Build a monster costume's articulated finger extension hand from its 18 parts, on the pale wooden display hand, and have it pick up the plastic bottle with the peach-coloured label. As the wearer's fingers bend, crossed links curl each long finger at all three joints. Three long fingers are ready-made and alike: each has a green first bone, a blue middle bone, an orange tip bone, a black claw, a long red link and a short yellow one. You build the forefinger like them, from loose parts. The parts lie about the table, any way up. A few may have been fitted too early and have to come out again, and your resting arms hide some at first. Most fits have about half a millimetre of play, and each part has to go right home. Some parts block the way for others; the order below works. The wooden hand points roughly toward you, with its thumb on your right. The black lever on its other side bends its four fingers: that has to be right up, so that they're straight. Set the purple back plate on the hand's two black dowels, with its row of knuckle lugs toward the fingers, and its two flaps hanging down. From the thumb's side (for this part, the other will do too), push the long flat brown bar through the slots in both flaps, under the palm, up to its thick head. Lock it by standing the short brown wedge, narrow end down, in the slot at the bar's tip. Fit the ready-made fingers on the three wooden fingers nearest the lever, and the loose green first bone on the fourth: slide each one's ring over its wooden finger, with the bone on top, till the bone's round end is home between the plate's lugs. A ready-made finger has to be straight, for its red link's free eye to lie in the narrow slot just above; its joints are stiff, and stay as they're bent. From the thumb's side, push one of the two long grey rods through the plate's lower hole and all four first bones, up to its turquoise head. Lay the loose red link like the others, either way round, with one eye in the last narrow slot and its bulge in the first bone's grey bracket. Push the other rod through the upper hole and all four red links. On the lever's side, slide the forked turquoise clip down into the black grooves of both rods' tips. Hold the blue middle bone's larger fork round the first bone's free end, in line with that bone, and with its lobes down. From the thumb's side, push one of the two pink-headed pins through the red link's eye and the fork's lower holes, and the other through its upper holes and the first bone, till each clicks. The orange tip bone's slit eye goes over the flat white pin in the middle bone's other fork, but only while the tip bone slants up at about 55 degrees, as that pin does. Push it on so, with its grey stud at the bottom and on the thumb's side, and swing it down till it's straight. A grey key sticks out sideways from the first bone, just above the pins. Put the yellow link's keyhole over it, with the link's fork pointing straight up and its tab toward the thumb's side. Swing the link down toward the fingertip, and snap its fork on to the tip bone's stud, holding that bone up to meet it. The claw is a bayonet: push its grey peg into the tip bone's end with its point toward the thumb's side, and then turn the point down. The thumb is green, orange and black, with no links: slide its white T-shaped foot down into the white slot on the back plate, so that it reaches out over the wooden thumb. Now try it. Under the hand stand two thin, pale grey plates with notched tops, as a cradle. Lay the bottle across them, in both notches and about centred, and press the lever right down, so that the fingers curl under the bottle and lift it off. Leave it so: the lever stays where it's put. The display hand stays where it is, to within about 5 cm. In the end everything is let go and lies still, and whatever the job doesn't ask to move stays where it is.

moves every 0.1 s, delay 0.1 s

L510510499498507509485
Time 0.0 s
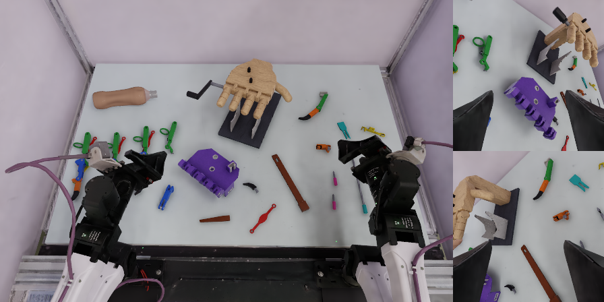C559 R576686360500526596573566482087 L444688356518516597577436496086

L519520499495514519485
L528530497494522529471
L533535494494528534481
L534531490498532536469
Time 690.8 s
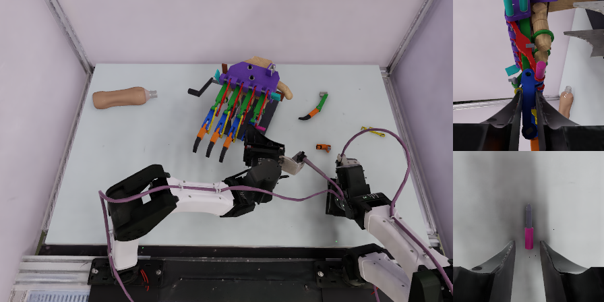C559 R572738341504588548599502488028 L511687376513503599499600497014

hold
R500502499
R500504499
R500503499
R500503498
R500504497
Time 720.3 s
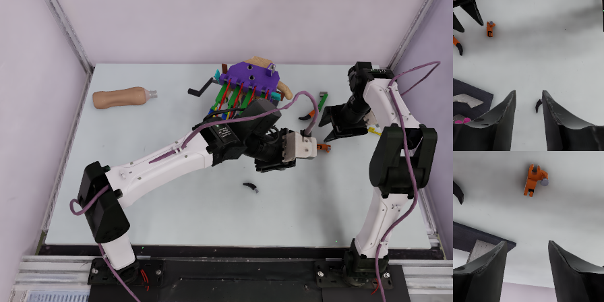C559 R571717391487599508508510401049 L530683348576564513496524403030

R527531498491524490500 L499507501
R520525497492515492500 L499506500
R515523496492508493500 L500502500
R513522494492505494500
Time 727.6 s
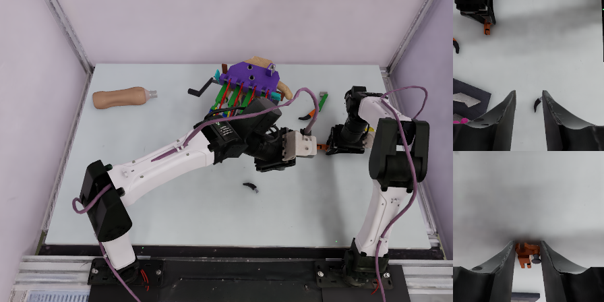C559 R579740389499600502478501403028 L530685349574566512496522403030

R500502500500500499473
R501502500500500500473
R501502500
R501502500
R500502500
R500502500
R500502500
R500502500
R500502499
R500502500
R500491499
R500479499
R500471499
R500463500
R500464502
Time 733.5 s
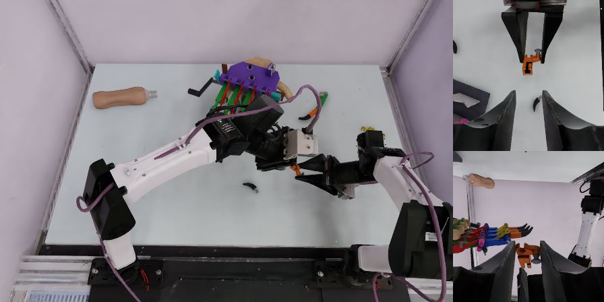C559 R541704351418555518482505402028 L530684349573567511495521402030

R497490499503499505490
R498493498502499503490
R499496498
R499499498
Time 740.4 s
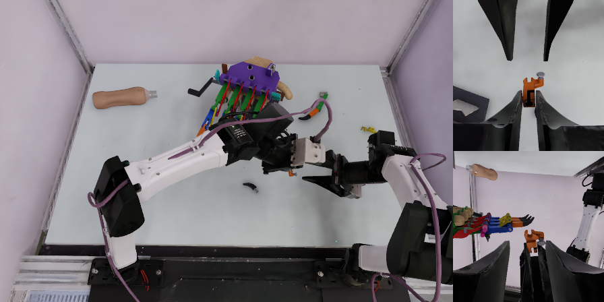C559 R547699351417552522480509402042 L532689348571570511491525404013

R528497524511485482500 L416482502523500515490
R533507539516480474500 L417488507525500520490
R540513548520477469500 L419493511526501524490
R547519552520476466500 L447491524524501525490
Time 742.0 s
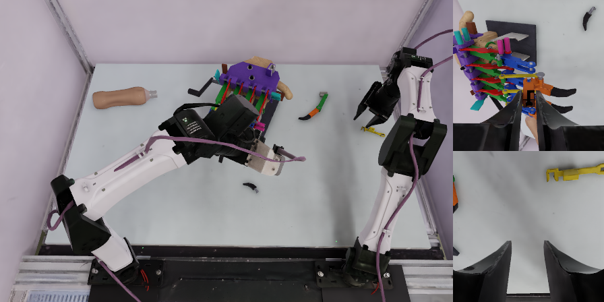C559 R602719406488598517580520443038 L503673358548577542468560426013

R542513512498486479500 L499502501
R530508506498491485500
R522504502498494490500
R516500501499497493500
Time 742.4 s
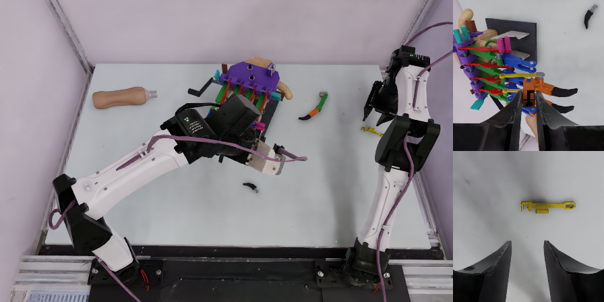C559 R611723409501599515589506454038 L503674358547577543468560427013

R513499501500499494500
R511500501500500495500
R510501502500500496500
R508501502500500497500
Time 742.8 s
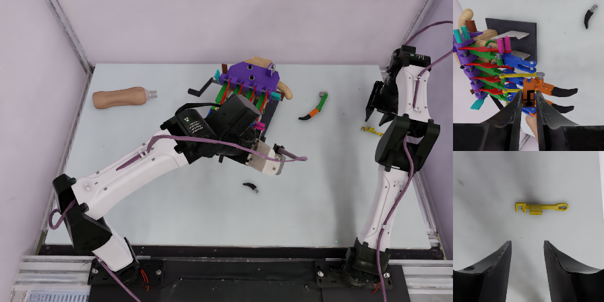C559 R613723409503599514590503456038 L503674358547577543468560427013

R506501502
R503501501
hold
hold
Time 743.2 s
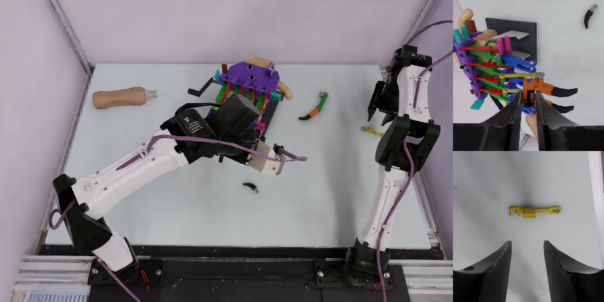C559 R615723409506599514590501456038 L503674358546578543468560426013

hold
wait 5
R501510502
R502519504498500501500
R503520504
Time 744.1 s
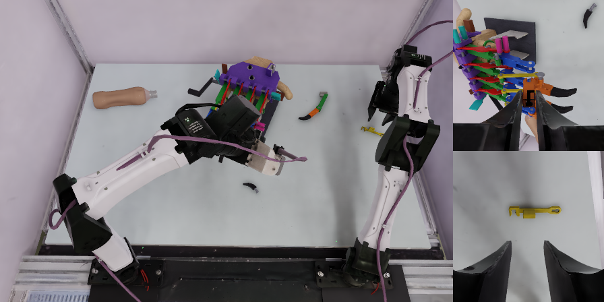C559 R615724409506599514590501456038 L502674358546578543468559426013

R503525504
R504520503499500501500
R505515505
R504512504
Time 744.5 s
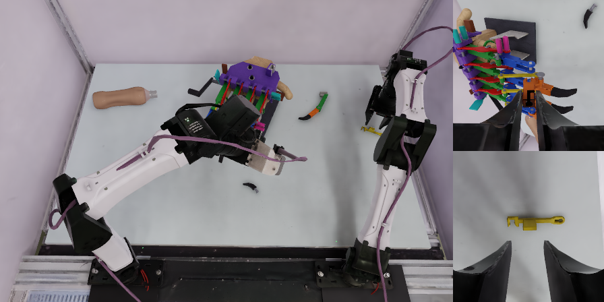C559 R615730410505599511590500456038 L503674358546578543468560426013

R503515503
R502515502
R501517501
R501515501
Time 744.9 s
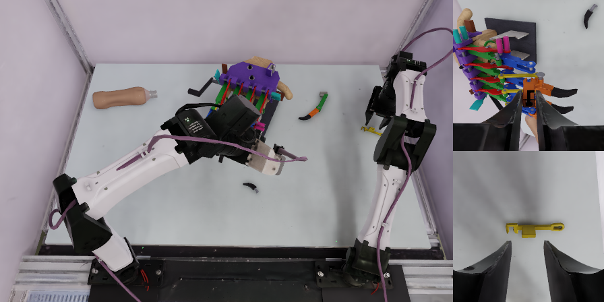C559 R616732411505599512590501456038 L503674358546578543468560426013

R501516500
R501516501
R501515500
R501511500
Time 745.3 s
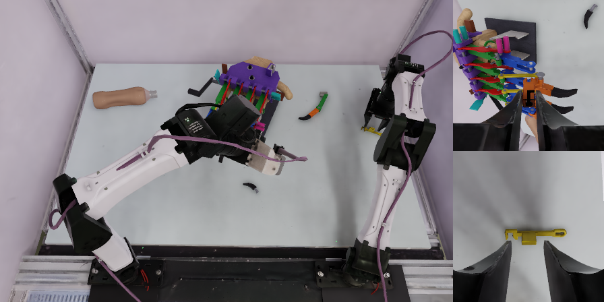C559 R616735411505599512590501456038 L503674358546578543468560426013

R501508500
R501507500
R501506499
R501506499
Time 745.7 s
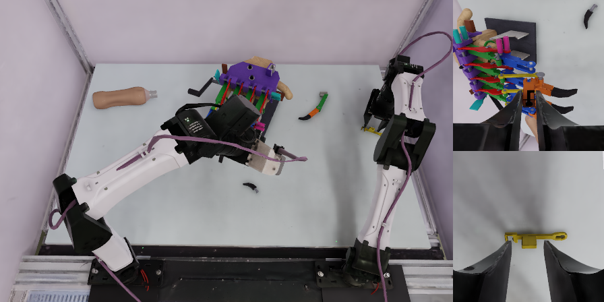C559 R616736411505599512590501456038 L503674358546578543468560426013

R501506499
R500503499
hold
hold
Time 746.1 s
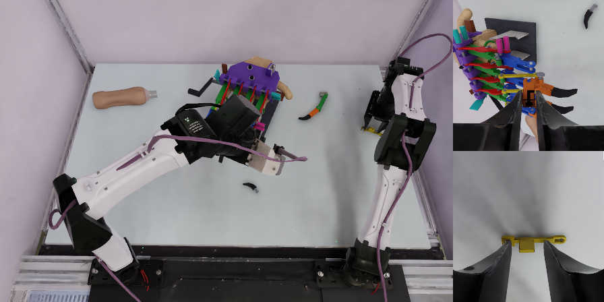C559 R617737411505599512589500455038 L503674358546578543468560426013

R499497501
R499496502
R499496502
R499496502
R499496502
R499496501
R500496501
R499496502
R500496501
R500496501
R500497501
R500497501
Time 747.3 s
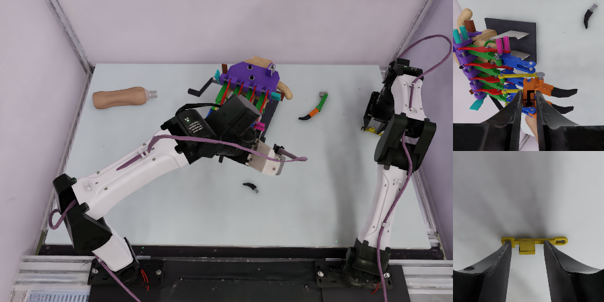C559 R617738410505599511590501456038 L503674358546578543468560426013

R500497501
R501497500
R501498500
hold
R500498500499500500463
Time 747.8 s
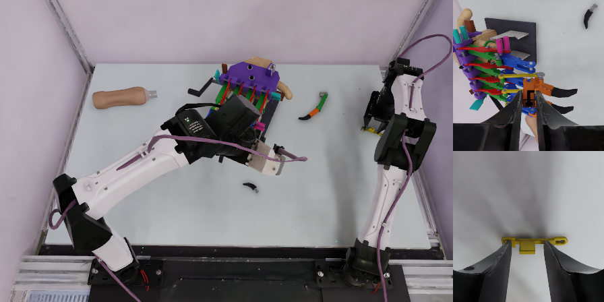C559 R617738411505599512590501456038 L503674358546578543468560426013

R500499499499500500463
R500501498499500500477
R499507496497500501484
R498508495497500501484
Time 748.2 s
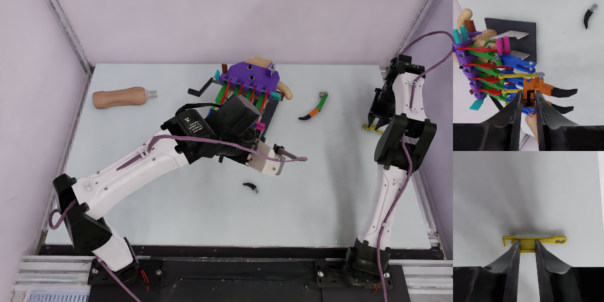C559 R617735412505599514590501456017 L503674358546578543468560426013

R498508496497500501484
R499507497
R500507498
R500507498
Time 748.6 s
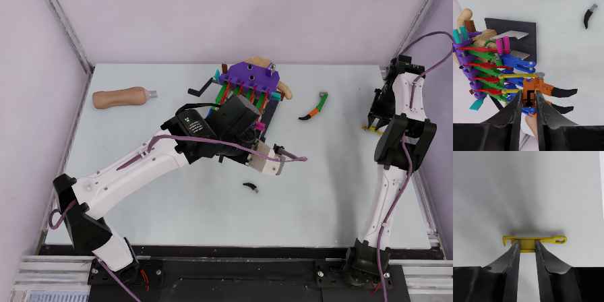C559 R617735411505599513590501456017 L503674358546578543468560426013

R499506499
R500503500
hold
hold
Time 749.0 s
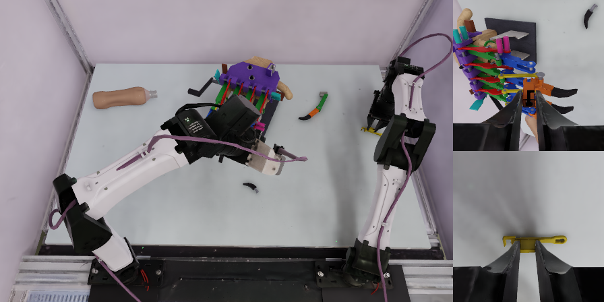C559 R617737411505599511590501456017 L503674358546578543468560426013

R500489500
R500478500
R500470501
R500465500
R498474496
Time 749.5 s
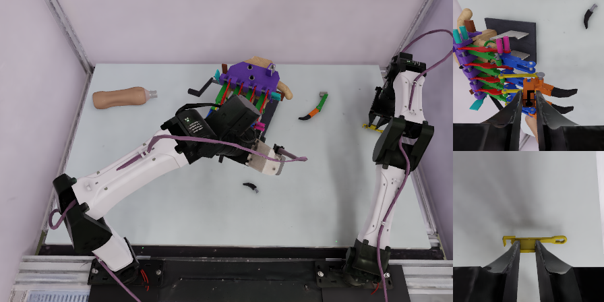C559 R617732412505599513590501456017 L503674358546578543468560426013

R497486491
R496496488495500501490
R498499492497500501490
R499497497
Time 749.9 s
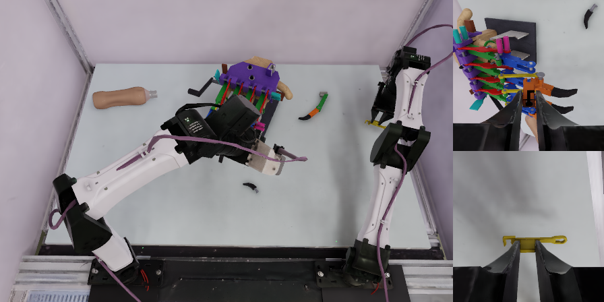C559 R617728411505599511590501456017 L503674358546578543468560426013

R501495500
R500495500
R500495501
R501491503
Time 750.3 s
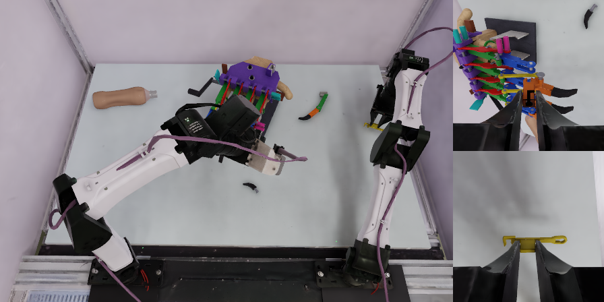C559 R616731409503600507590500455018 L503674358546578543468560426013

R502482507506500498490
R502482506506500498490
R501487504504500499490
R501494502
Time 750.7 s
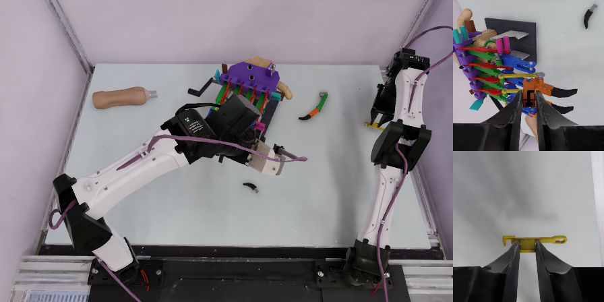C559 R616728410504599511590501456018 L503674358546578543468560426013

R500503500
R500507499
R499509498
R499509498
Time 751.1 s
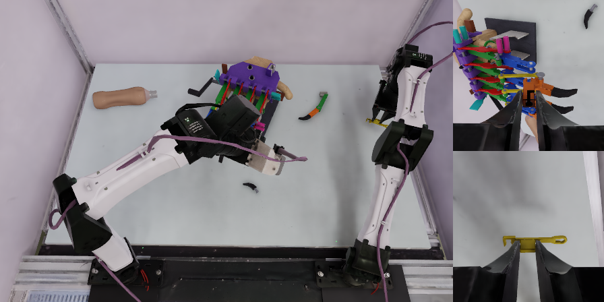C559 R617725411505599514590501456018 L503674358546578543468560426013

R499508498
R499508498
R499508498
R499508498
R499506498
R500503498
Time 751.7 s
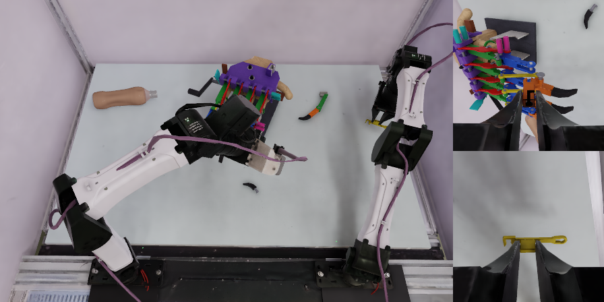C559 R617727411505599512590501456018 L503674358546578543468560426013

hold
R500498500
hold
R500498500
R500498500
R491489509506503502490
R480481518512506505490
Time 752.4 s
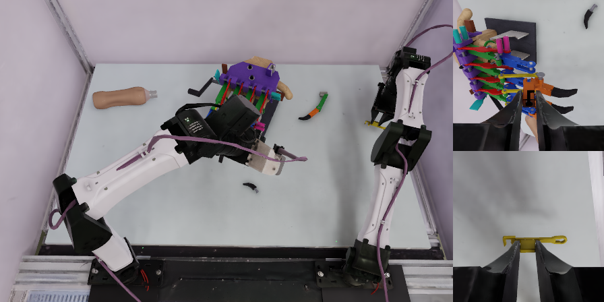C559 R617728411504599511590501456018 L503674358546578543468560426013

R464465527521510510490
R450443538531513513490
R437425542539514516490
R430418544544514519490
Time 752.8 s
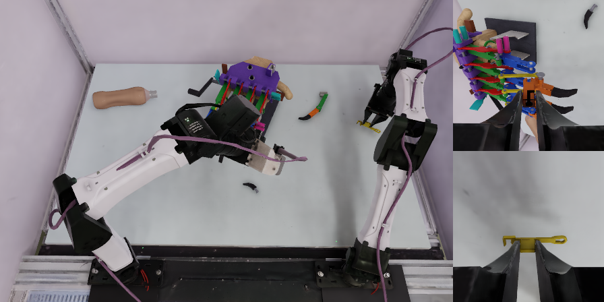C559 R608725411496598518585513448017 L503674358546578543468560426013

R428424531542513524490
R428431521540511527490
R430437508536508529490
R430438499535505530490
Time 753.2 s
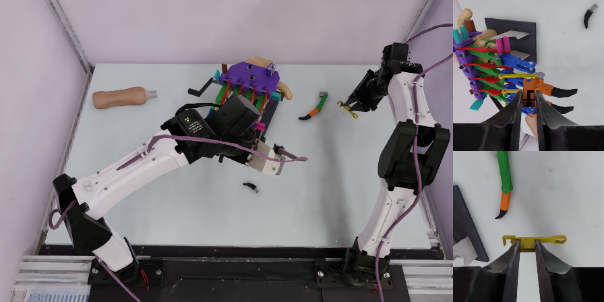C559 R587708413483586549573544448018 L503674358546578543468560426013

R431439489533502531490
R431439480532499532490
R433442473530496533490
R434445468529493533490
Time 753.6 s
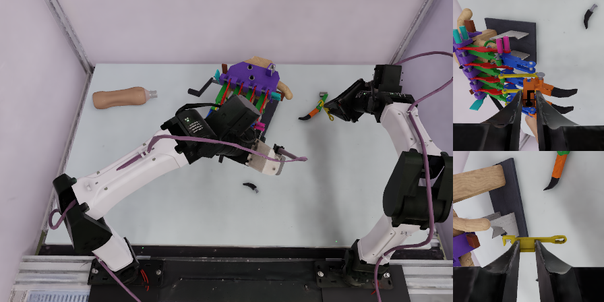C559 R568698404465566567555572458017 L503674358546578543468560426013

R434448464526489534490
R434449460525486534490
R433445463523483534490
R433441465521480534490
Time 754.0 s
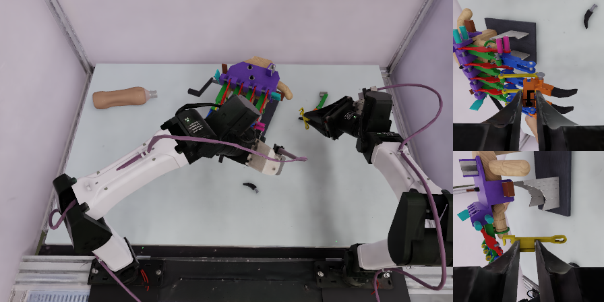C559 R549691390444540572533591475018 L503674358546578543468560426013

R440440472518480531490
R448443474516480528490
R460450476513483523490
R468458477511485519490
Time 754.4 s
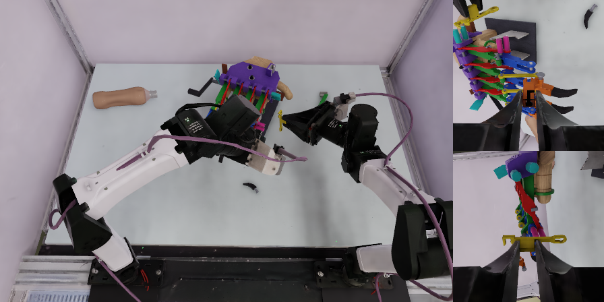C559 R531680381424514564509599490018 L503674358546578543468560426013

R480471483508490513490
R488482490506494508490
R494490495504497505490
R496493497503498503490
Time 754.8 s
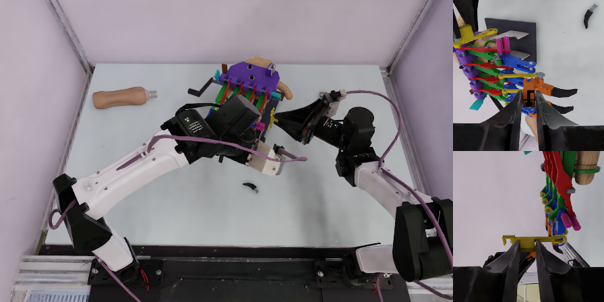C559 R526672377418501558499600496018 L503674358546578543468560426013

R496496497503498503490
R496497497503498502490
R497497497503498502490
R498498499
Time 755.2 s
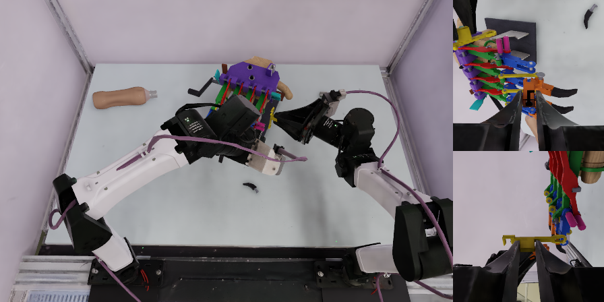C559 R525671377418499557497600497018 L503674358546578543468560426013

R499498500
hold
hold
hold
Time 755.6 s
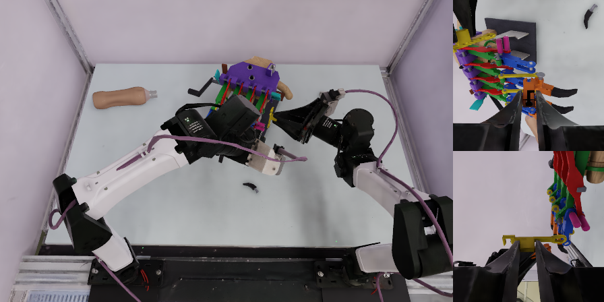C559 R525670376417497556496600499018 L503674358546578543468560426013

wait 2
L501503501
L502506501501499499490
L503507501
L504508502502499498490
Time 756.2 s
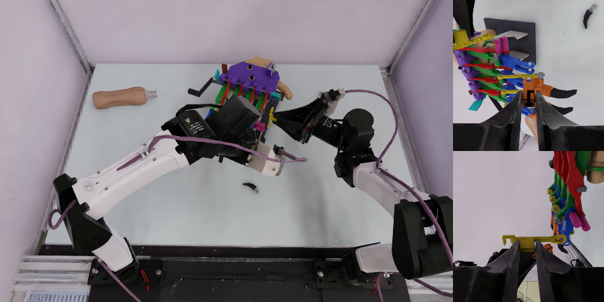C559 R525670376417497556496600499018 L502675358546578543468559426013

L506504503503499497490
L506504504503499497490
L506502504502499498490
L506500503
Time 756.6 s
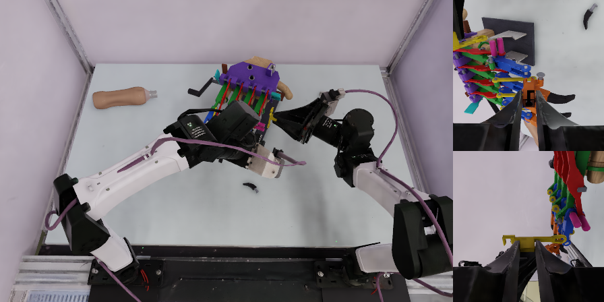C559 R525670376417497556496600499018 L503678359546577544468560427013

L505500502
L504500501
L504501501
L503501501
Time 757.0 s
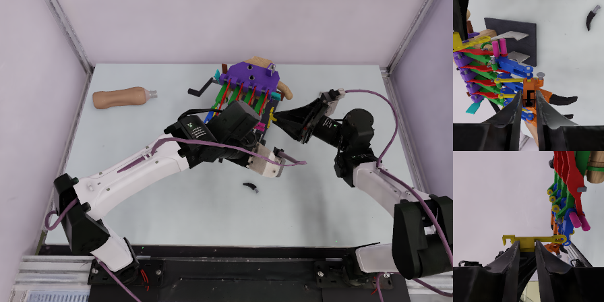C559 R525670376417497556496600499018 L503678359547576545469561427013

L503501501
L503501501
L502501500
L502502500
L502502499
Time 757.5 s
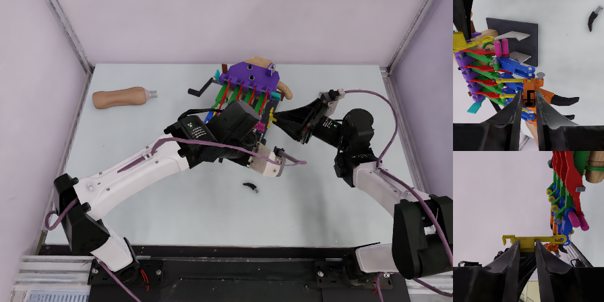C559 R525671376417497556496600499018 L503678360547576545470562428013

L502502499
L501502499
L501502500
L501502500
L501502500
L501502500
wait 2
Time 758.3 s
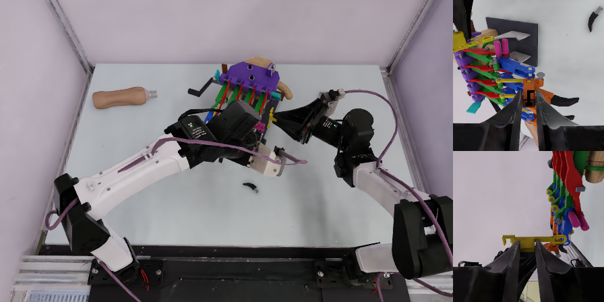C559 R525671376417497556496600498018 L504678360547576545470562427013

hold
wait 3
L500499498
L501499497
L501500498
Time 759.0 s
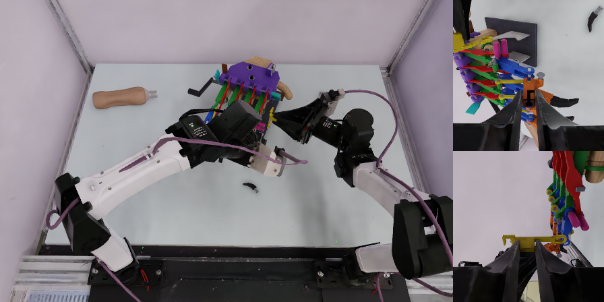C559 R525671376417497556496600498018 L504678360546576545470562427013

L502502500
L501502501
L500502501
L500502501
L500502501
L500502501
L500502501
L500502501
L499503501
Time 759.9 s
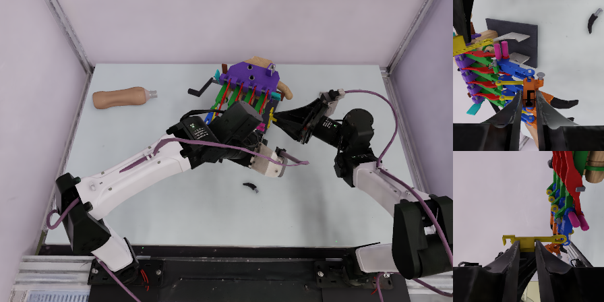C559 R525671376417497556496600498018 L504678359547576545470562427013

L499503500
L499502500
hold
hold
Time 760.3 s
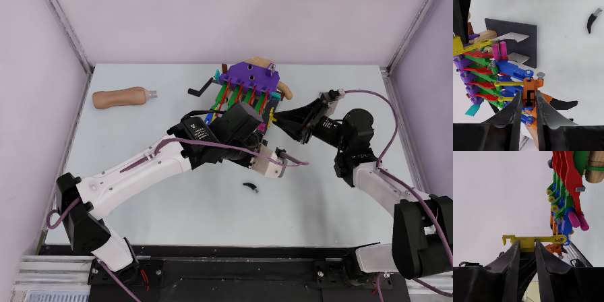C559 R525671376417497556496600499018 L504679359547576545470562427013

hold
L498498498502502499490
L496497497504503499490
L495496497504503498490
L496491499505502498490
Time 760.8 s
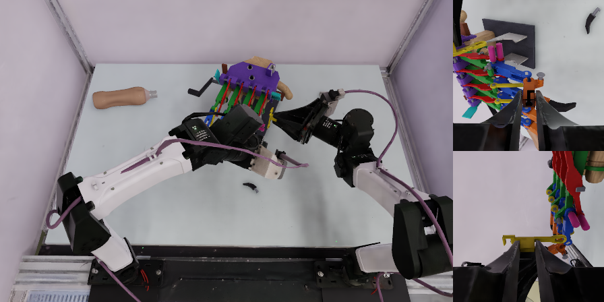C559 R525671376417497556496600499018 L504681359546577545469561427013

L498489502505502497490
L500489502504502497490
L499491502503501498490
L499489500503502498490
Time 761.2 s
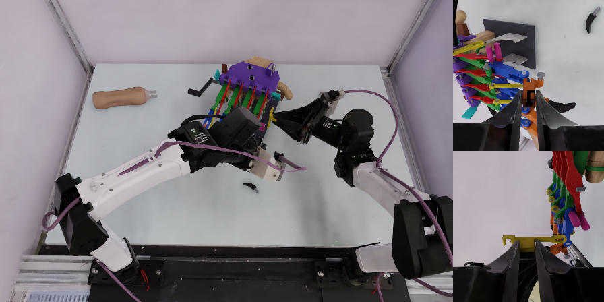C559 R525671376417497556496600499018 L504682359547576545469562428013

L498489500503501498490
L498489500503502498490
L498490500503501498490
L498490500503501498490
L498491500
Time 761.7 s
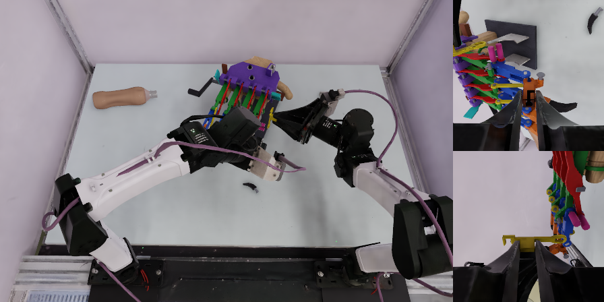C559 R525671376417497556496600499018 L504681360548575546469563429013

L498495500
hold
L499503500
L500503500
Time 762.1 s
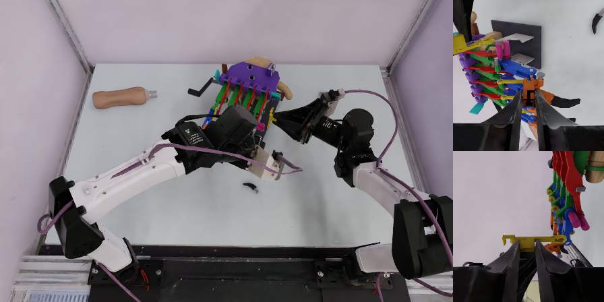C559 R525671376417497556496600499018 L504679359550573547470565431013

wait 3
L499501500
L498501499
L499503500
L500504502
L500502502
